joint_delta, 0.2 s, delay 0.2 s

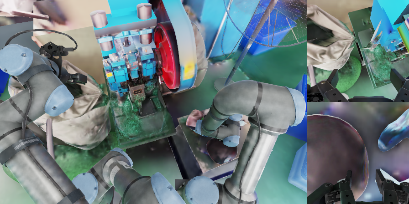R joints -104 -130 -132 -8 90 -123, 382 -463 -108, 0 0 -100, 95 32 0, 44. L joints -44 -53 -112 -85 69 41, 370 288 463, 48 -2 -88, 0 -100 3, 88. Camera -96 -47 1053, 54 1 -84, 2 -100 0

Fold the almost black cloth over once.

R502491501508500490499
